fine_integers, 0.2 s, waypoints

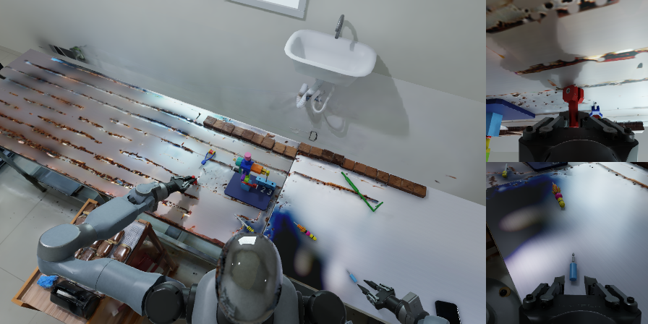R 157 -447 44, 58 40 -70, 58 -81 2, 29. L 575 268 39, 67 -55 -50, 63 78 0, 14. Camera -125 12 1229, 56 2 -83, 7 -100 2
15706,-44723,4375,-25814,-8339,-10829,2869,57539,26778,3872,7113,19950,-4089,1370

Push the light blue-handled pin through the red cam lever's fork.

16457,-44235,2994,-25753,-8257,-10723,2856,57543,26783,3883,7101,19941,-4096,80
